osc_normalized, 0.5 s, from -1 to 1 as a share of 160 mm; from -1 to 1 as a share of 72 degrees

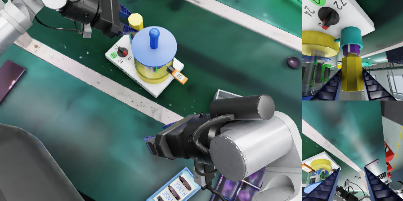R 284 24 227, -23 42 -88, -95 11 30, 55. L 476 339 116, 60 -39 -70, 56 83 1, 42. Camera 188 -68 869, 21 24 -95, 75 -66 0

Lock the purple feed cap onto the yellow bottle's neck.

[0.000, 0.000, 0.000, 0.000, 0.000, 0.000, -0.08, 0.000, -0.001, -0.062, 0.000, 0.000, 0.000, 0.42]
